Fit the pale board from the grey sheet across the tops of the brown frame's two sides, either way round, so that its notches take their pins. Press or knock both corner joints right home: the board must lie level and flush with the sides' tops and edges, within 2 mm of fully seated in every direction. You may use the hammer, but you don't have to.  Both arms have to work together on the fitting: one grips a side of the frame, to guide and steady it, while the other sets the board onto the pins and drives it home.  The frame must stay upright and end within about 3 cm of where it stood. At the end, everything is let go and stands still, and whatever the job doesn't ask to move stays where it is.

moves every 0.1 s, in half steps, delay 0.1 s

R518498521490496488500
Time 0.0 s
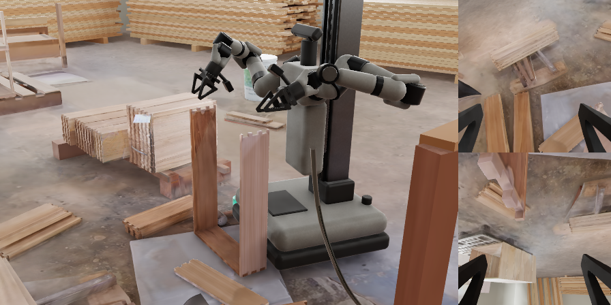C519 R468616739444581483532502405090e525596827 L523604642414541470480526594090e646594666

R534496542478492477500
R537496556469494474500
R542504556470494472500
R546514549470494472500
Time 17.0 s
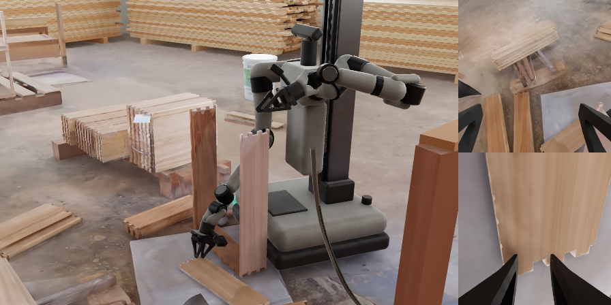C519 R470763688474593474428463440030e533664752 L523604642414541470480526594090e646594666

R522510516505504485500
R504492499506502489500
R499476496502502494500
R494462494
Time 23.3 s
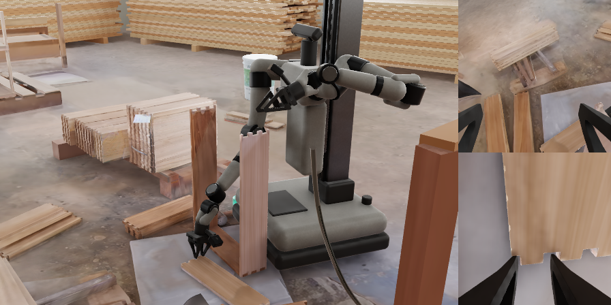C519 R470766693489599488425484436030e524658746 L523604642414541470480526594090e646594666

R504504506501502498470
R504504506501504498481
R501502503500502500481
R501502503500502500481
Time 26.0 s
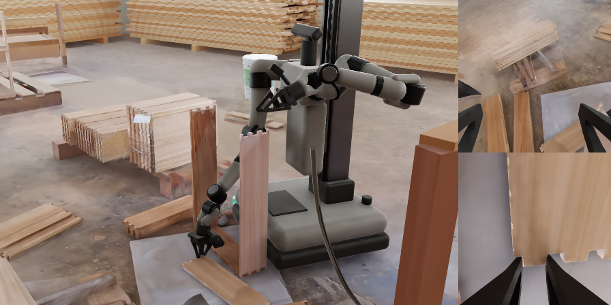C519 R471767694490599488424484437021e525658747 L523604642414541470480526594090e646594666

hold
R496498499
R496498499
R496498499
R496498499
R496498499
R496496499
R499484496
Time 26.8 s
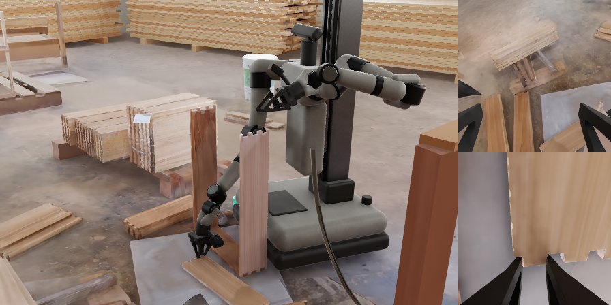C519 R471767694490599488424484437021e525659748 L523604642414541470480526594090e646594666

R501472496
R489462483501494504490 L484494496501506498500
R475460474499490508490 L471488492503510497500e483430483
R460448458500486513490 L454486486501512496500e470406476
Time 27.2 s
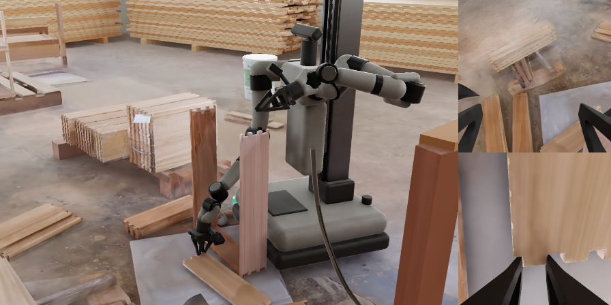C519 R472764695489599489426485435021e528661752 L521602642413541472482526595090e645591665

R445436452500482517490 L448502485505514493500
R456446458500486513490 L467510492505510491500
R460446458498486512490 L462502493503508497500
R461442456500482513490 L450504492504510499500
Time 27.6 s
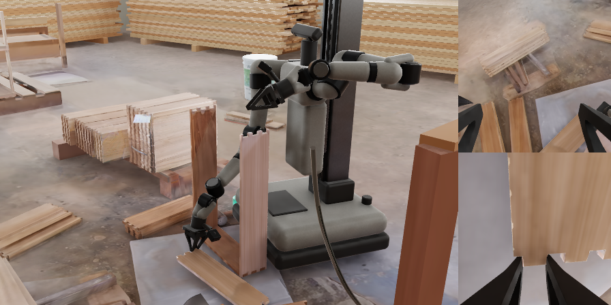C519 R465757690483598489433480429021e525660752 L513601640412544480490525596090e638576660

R456434450501480515490 L444508490503512499500
R448426449500482517490 L444516495503512499500
R451424448500482517490 L441520493504512501500
R458426446498482516490 L443524492504510501500
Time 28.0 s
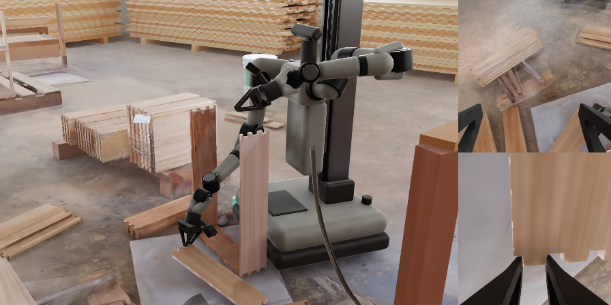C519 R458748684476596489443477421021e522657751 L503602638410543487497523597090e629566656

R460426447498482516490 L447528494502510505500
R460424447500480517490 L446534495504510506500
R461426450500482517490 L449536494504510506500
R462420448500482517490 L451542495506510506500e436498464
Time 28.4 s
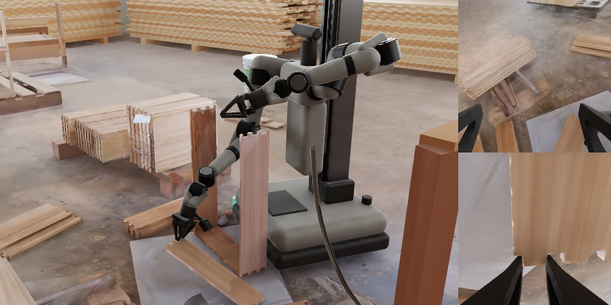C519 R452737678469594487455473415021e518654750 L492607636408538494502520598090e617560650

R464418447500480517490 L450540497505510510500e435506462
R466420447498482516490 L460552494505508508500
R465420449498482516490 L465560491508506507500
R468418448500480517490 L459548496506508513500
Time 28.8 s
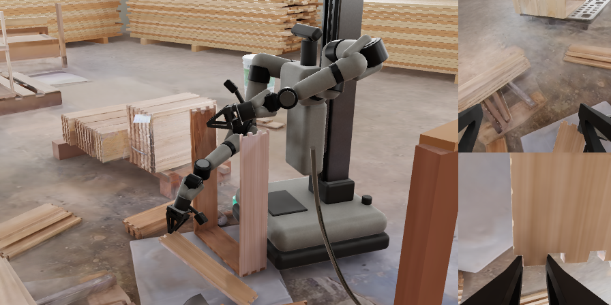C519 R445726671462591484467471410021e515650749 L482613635405531501506517598090e604560644

R470418447500482517490 L462550499507510511500
R470416447500482517490 L464550500508510513500
R473414446500480517490 L466550500509508516500
R476418449500482517490 L470552500508508513500
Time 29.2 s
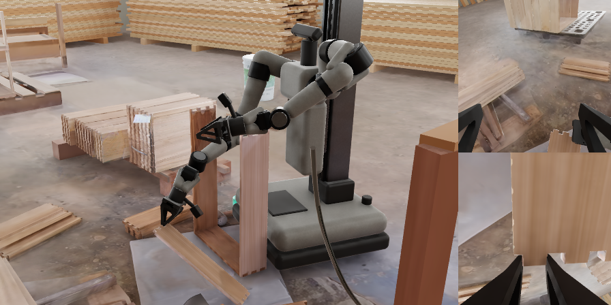C519 R440714664456588481481470407021e511646747 L475621633402520507510513599090e592565638

R477418451498482516490 L473554503510508512500
R482418451498480516490 L474550501511510517500
R482416451498480516490 L478552503512508515500
R480410448498480518490 L484556503512508515500
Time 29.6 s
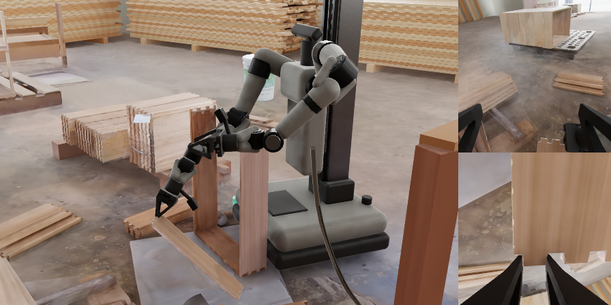C519 R436703658451584477494470405021e507641745 L469630633401508513513508599090e581573634

R483408447498480518490 L484550503513508517500
R487412448498480516490 L485550501512508515500
R491410450497480514490 L491552501514506516500
R492410452497478514490 L493550502513506517500
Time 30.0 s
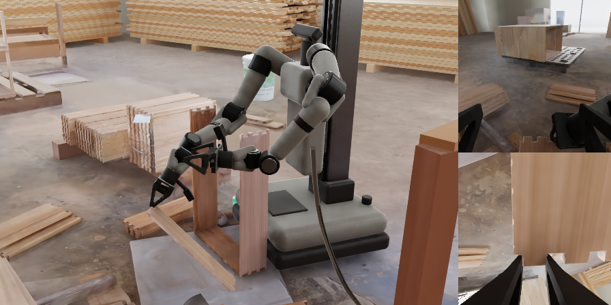C519 R433690652447580471509471405021e504635743 L466638632402494518518503598090e573586631

R491414454497480514490 L495552502514506516500
R492410459497478514490 L497552503514508514500
R495406460498478512490 L499548502515508516500
R493412468498480512490 L502546501514506514500
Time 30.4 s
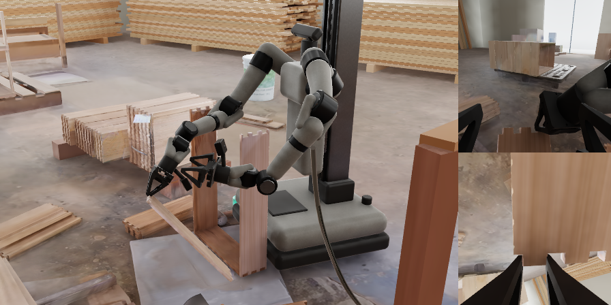C519 R432677646446576464524473407021e501628741 L465646632405480522523496597090e568600631

R494406470496478511490 L506550502515508512500
R497404473497476509490 L508544503514510514500
R496406477497478509490 L509542499514508514500
R497404484497478509490 L513546500516510510500
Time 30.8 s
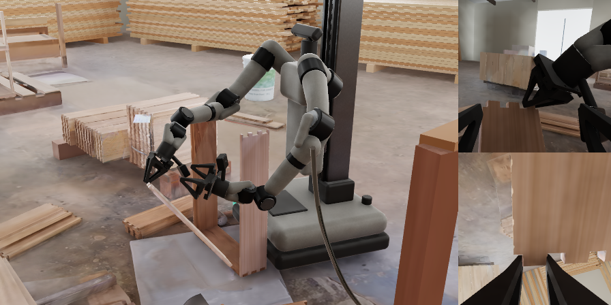C519 R431663641448573455540474412021e498621741 L465652632409468526530490595090e567613632

R502406488497476509490 L513542500517514511500
R502408490497478509490 L513540498516514508500
R504406495497478509490 L515540499519516507500
R509406499497476508490 L517538500519518507500
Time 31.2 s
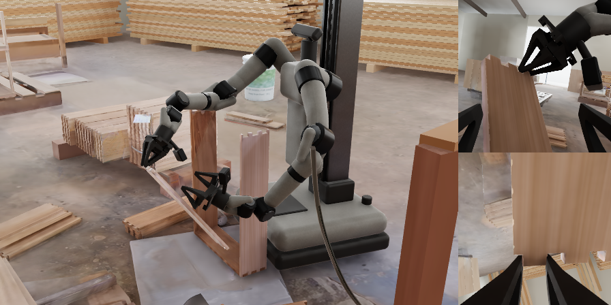C519 R431648641452571448554476419021e495613742 L467658631415457531541483590090e568625634

R506414500497480508490 L514530497517516506500
R507416505497482509490 L515528501517518506500
R514422503495480507490 L513522500516518508500
R513428505496482505490 L510520502515516505500
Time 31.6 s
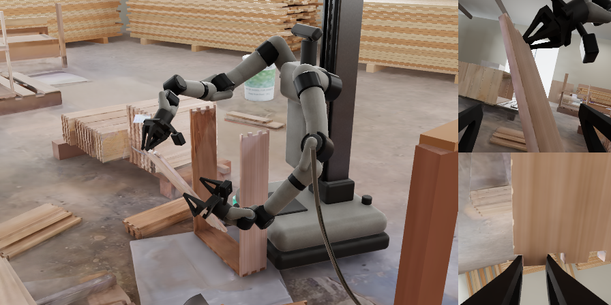C519 R432635642457569441565478427021e493607745 L470663631422449536553476581090e568632637

R506448502498490506490 L508516503510510502500
R509456499498492506490 L506510502509508503500
R511460500497490503490 L504508499509508505500
R511456500497490503490 L504510499509508503500
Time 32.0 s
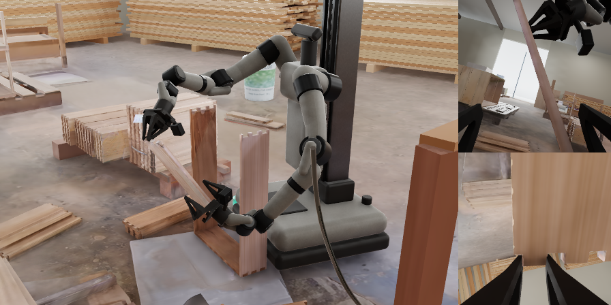C519 R433629644460568438571480432021e492604747 L471665631427444539560473575090e568636639

R509458499497492503490 L506510502508506501500e509522510
R510462497497494503490 L504506501506504502500e514522507
R510466495497494503490 L506508506504506501500
R508466496497494503490 L506510506506506500500
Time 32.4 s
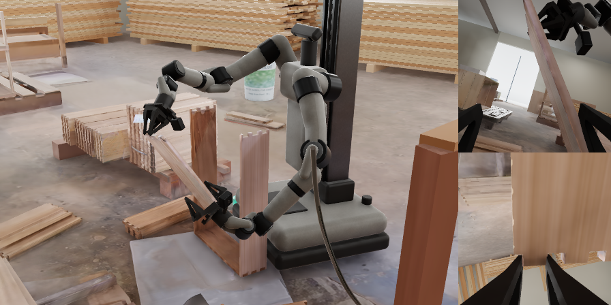C519 R434625645462567436573480435021e491602749 L472666630429441539564471571090e568639640

R510466497497494503490 L502506505506506502500
R507468498497494503490 L502504501504504501500
R506474496497496503490 L502504501e506514506
R505480493 Le509512505
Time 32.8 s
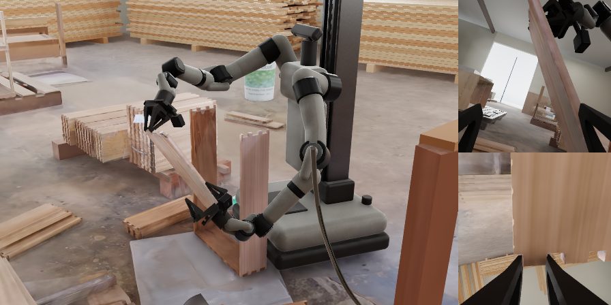C519 R435622646464567435575480437021e491600749 L473667631431440540566470568090e568640641

R504482495 L502506505
R505482493 L500504506
R504484495
R502488494
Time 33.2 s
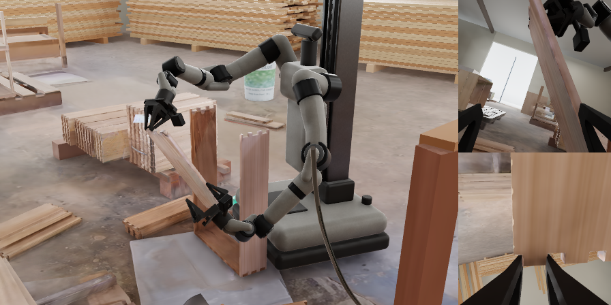C519 R435621646464566435576480438021e491600750 L473667631431439540567469568090e569641642

R501490496
R501494498
hold
hold
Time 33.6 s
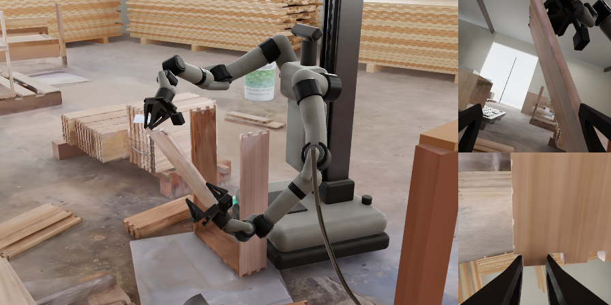C519 R435620646463566434576480438021e491600749 L473667631431439540567469568090e569641642

hold
R497506497500504500490 L497498501504504495500
R491512497500508500490 L495496502508508490500
R483522489500514500490 L494494500511512483500
R478532485498520499490 L492490493513512477500
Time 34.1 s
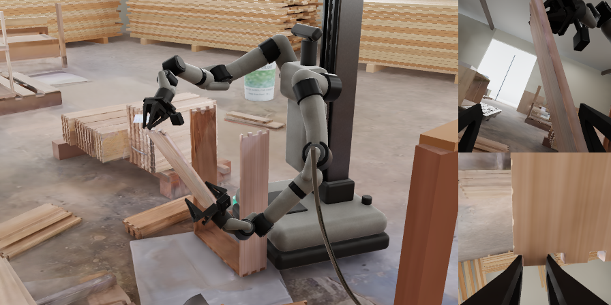C519 R433620646460565436574482435021e491600749 L472668633430441540568463563090e570640640

R479536488498520499490 L481476495509510480500
R481538493501516498490 L472470501506510483500e508472479
R488528498503508499490 L480478503503506491500e505488491
R496516499 L485484507501502498460
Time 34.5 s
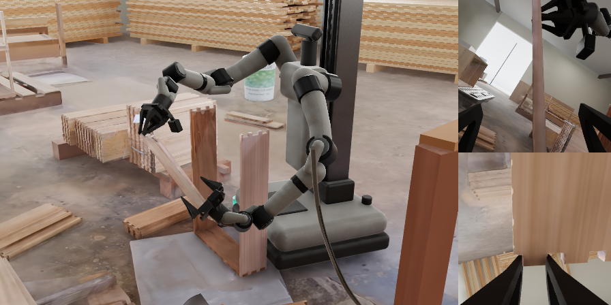C519 R430625644453565440566480427021e492603747 L468664634426448542567450555090e572635636

R501508498 L485492505500500500460
R501508498 L481488510500500500470
R501508498 L481488510500500500491
R501508498 L486488510
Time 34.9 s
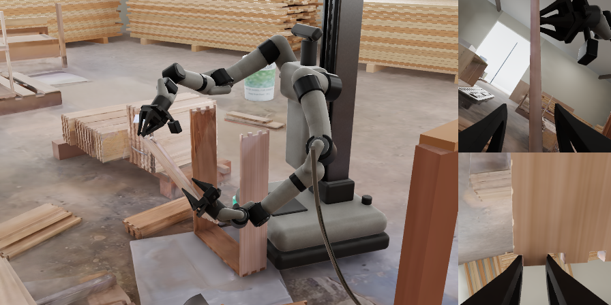C519 R429625644453565441565480427021e492603746 L465662634425448541566449555044e572634636

R501508498 L488490510
R501506498 L488490510
R501504498 L488490510
L488490509
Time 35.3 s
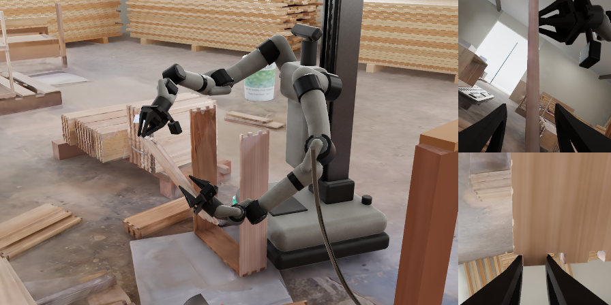C519 R429626644453565441565481427021e492604746 L463660636425448541566449555044e571634636

L494494506500500500460
L496498505498500499460
L499498502498500499470
L500498500499500502490
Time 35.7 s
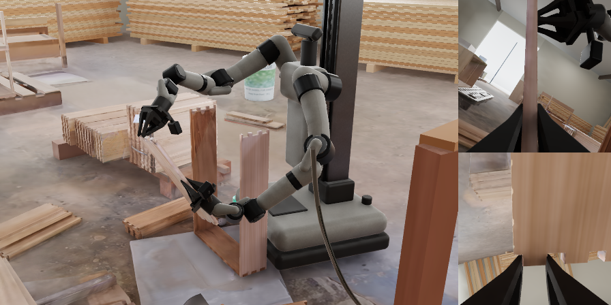C519 R429626643453565441565481427021e492604746 L461659637425448541566448555011e570633636

L498498499499500502490
L499498497500500500490
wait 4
R500500500500500500514
R500500500500500500513
R500500500500500500512
hold
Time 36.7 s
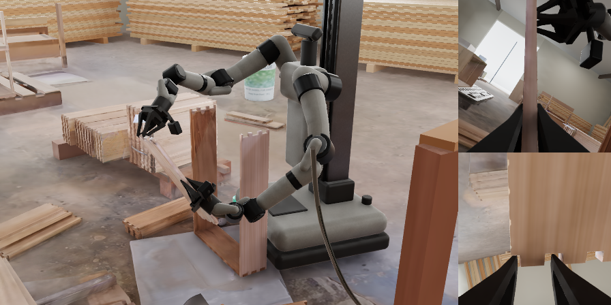C519 R429626643453565441565481427032e492604746 L461659637425449542566449555011e570633636

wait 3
R500494506
R502486507
R505472510
R505464515
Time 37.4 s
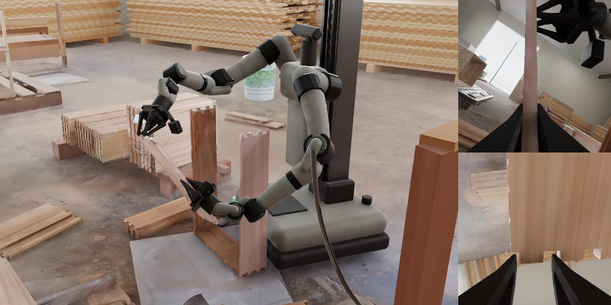C519 R430625644453565441565481427033e492603747 L461659637425448542566449555011e570633636

R488474540507496505500
R474494561516490508500
R472504554512494507500
R472508554515494505500
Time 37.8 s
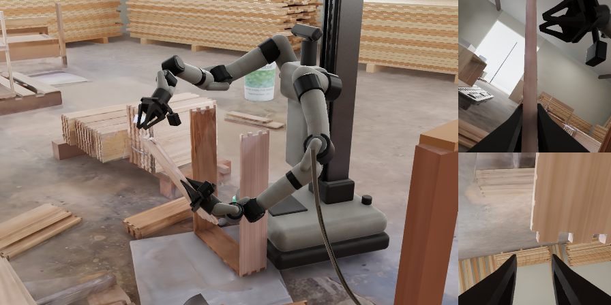C519 R428621651453567442569487429033e491600750 L461659637425448542566448555011e570633636

R476516561519490507500
R472514573521490508500
R476508555513496505500
R483508553514496503518 L497500508498504499490
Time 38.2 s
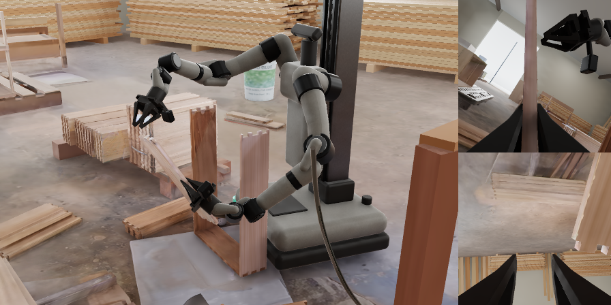C519 R423623662453571447573498432033e490596756 L461659637425448542566448555011e570633636

R488510562518492504518 L493498512499508497490
R480510578521492506510 L490492516497510497490
R481506557514496503500 L491490512498506499490
R492504552512496502500 L490488516496508499490
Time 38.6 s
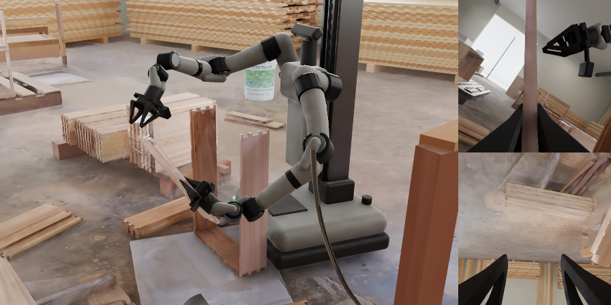C519 R420625674453575453576507435050e489593761 L460659639426450545567447552011e569632636

R496506563516494502500 L487488523498514495490
R492510582518494502500 L483482528496518494490
R487502559512498502500 L488486517496510499490
R497504554510496502500e507468532 L486484521496512499490
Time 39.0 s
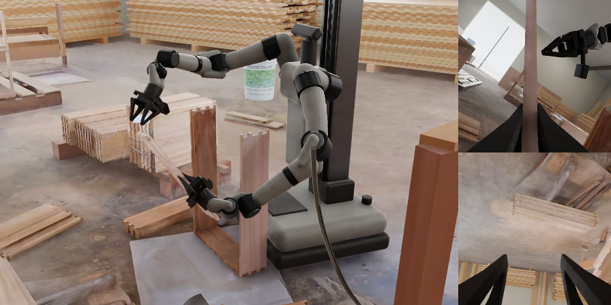C519 R418626685454579458578513439050e490590767 L458657643428453552569445547011e567630635

R503508561513494500500e511464540 L484484532496518494490
R497504580515496501500 L481476540495524492490
R491496559510500502500 L485478524495516496490
R503502550508498501500 L487478525495514496490
